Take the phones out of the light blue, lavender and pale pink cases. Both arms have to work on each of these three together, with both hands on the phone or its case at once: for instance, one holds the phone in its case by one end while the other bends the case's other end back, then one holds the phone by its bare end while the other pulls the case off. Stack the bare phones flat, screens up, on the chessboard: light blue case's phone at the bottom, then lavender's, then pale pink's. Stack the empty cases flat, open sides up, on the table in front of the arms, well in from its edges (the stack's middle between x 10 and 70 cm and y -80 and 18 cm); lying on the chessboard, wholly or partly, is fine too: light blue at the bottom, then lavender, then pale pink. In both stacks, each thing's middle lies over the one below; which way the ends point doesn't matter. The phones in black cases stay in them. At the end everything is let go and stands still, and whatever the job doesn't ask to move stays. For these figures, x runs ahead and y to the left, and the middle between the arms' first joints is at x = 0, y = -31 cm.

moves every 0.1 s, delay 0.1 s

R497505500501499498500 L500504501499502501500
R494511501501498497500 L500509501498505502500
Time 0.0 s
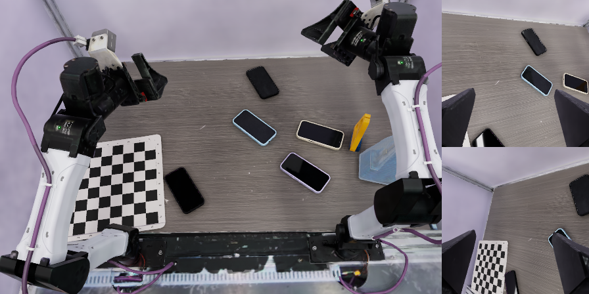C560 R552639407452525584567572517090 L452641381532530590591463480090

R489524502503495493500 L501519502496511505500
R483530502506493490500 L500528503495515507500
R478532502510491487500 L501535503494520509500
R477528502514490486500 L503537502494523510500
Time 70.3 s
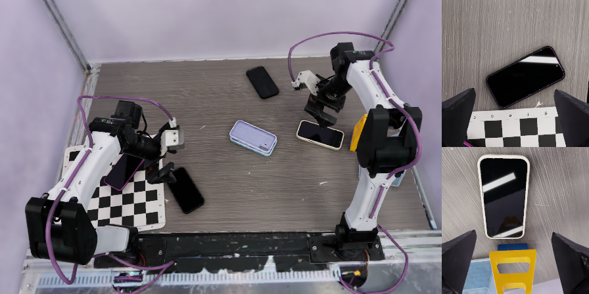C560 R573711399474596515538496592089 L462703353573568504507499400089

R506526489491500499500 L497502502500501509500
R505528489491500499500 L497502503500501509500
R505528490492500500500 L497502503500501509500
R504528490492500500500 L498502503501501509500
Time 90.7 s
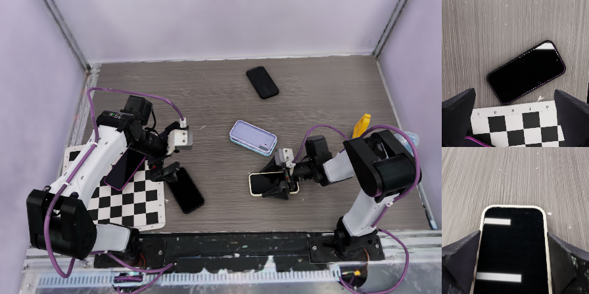C560 R521733351403523494494501600075 L463703353566575501502499400089

R501477499
R500463500
R499463500
R494453502504498504490
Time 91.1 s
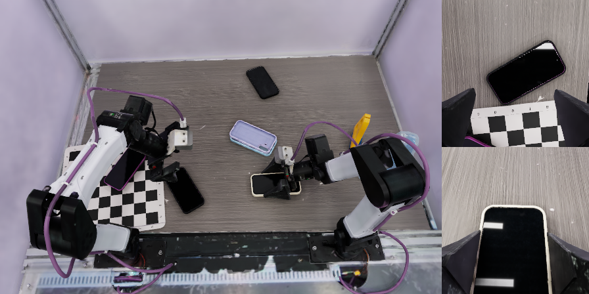C560 R523730350404528495497507600075 L463703353566575501502499400089

R490448503505497506490
R489454503506496507490
R477456505507496509490
R467463505507496510490
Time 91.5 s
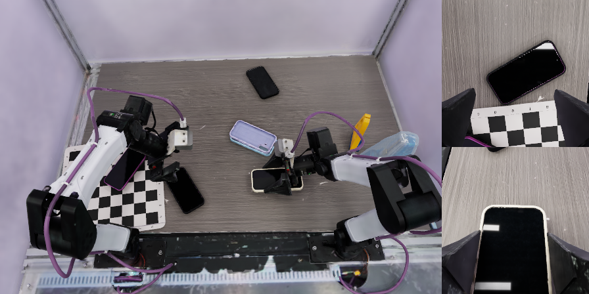C560 R522722350405530496499509600075 L463703353566575501502499400089

R455466505507497511490
R449465509510498513490
R447466512510499513490
R448467513510500514490
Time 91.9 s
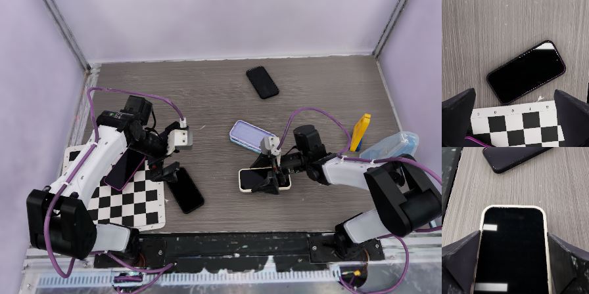C560 R511719349404529494497512599075 L463703353566575501502499400089

R447464515511501514490
R445457518513501516490
R447452520515501517490
R450451518515500518490
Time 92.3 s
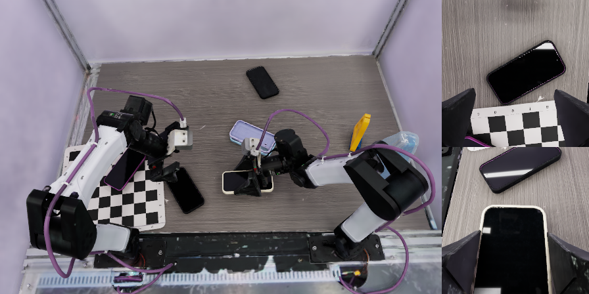C560 R498720349404529495499515599075 L463703353566575501502499400089

R457454516515500517490
R461456513514499516490
R466457511514498516490
R469457510514498516490
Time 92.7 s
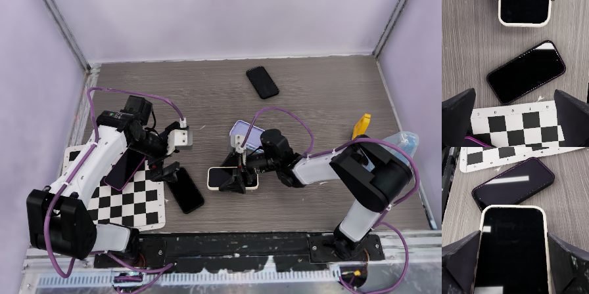C560 R489718351403526498502514599075 L463703353566575501502499400089

R473457509514498516490
R475457508513497515490
R479457507513497515490
R479457507513496515490
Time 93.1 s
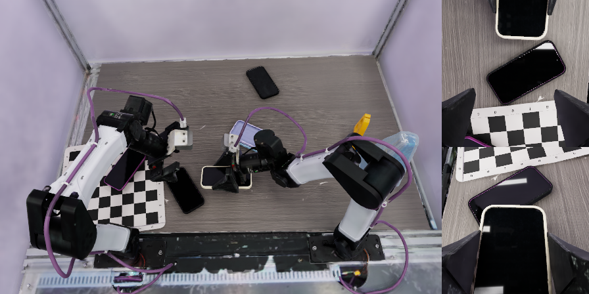C560 R484717352403525500503513599075 L463703353566575501502499400089

R479459506513496515490
R477459505513496515490
R476459505514496515490
R478457505514496515490
